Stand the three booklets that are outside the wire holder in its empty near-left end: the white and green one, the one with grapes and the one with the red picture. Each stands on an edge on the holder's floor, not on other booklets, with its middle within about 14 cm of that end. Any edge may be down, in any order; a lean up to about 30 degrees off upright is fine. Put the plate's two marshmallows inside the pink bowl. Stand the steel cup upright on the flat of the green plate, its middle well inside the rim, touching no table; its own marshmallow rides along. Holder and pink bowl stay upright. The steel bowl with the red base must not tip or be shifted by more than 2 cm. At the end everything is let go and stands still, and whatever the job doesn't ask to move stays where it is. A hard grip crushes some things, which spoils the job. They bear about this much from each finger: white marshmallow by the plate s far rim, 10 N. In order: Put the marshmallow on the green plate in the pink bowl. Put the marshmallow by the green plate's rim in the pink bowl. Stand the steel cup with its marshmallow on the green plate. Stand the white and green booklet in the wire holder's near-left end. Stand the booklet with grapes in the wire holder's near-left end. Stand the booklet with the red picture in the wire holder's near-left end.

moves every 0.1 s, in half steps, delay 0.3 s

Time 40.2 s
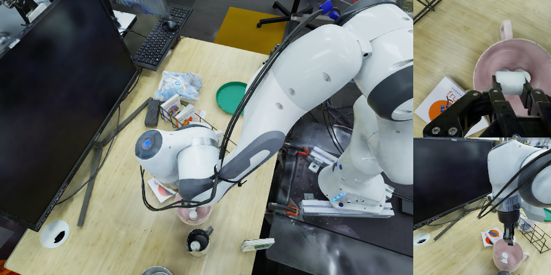C559 R487713326524597505510502401027e569579335

R499508479495504491500
R500506482495504491500
R500504482495502491500
R500504482495502491500
R498504486496502494500
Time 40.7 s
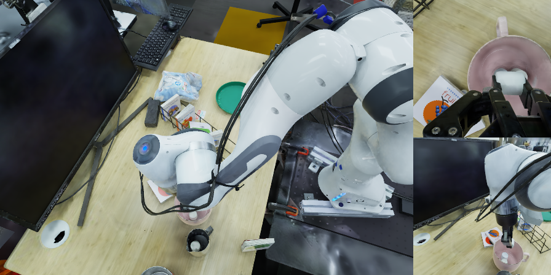C559 R487714324524597504510502400027e567580334

R497504492
hold
hold
hold
R501498503
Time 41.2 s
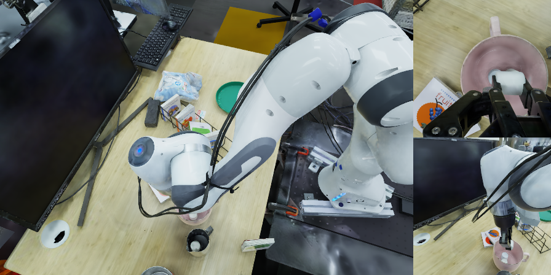C559 R487715322528596503508500400027e566581334

R503498504
R504498502
hold
hold
hold
hold
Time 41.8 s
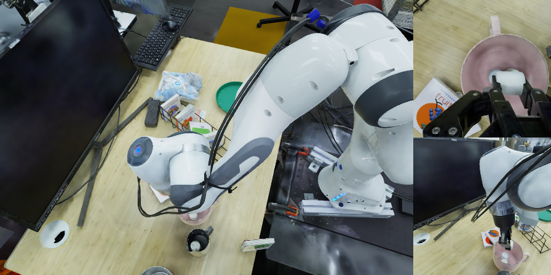C559 R486715322528596502508500400027e565582334

R513526502500502500500
R519550502500506500500
R523566502499510502500
R518572500501510503500
R513566500501508503500
R507554499503508504500
R504544497502506505500
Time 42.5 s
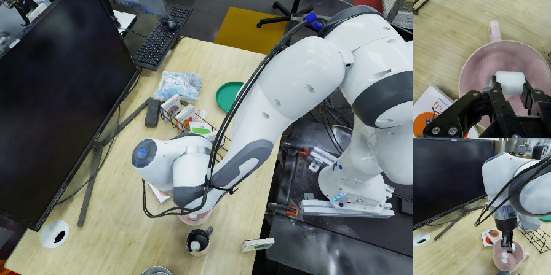C559 R489720322529596501507499400027e564583334

R502536496502506505500
R502530496502506505500
R501528498500506504500
R501528498500506504500
R501530498503504504500
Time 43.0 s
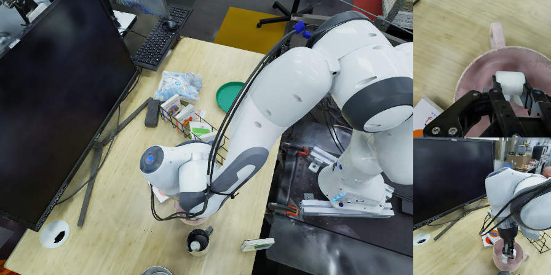C559 R492728322529596501506499400027e561585334

R501528498
R499524497
R496518498502504505500
R496514500502504505500
R496510500502504505500
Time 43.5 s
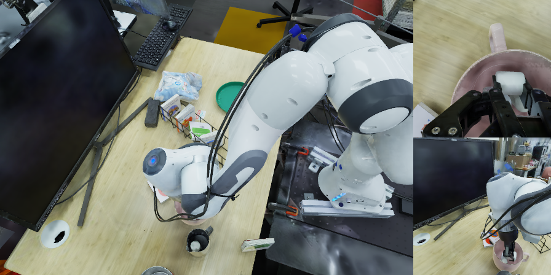C559 R493731322530595501505499400027e560586333

R496510500503504504500
R496510500503504504500
R497510501
R498508499
R500504500
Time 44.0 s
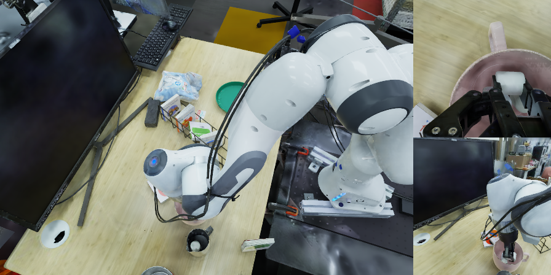C559 R493732322529596501505499400027e559586333

hold
hold
hold
R499498502500498500510
R499498502500498500510
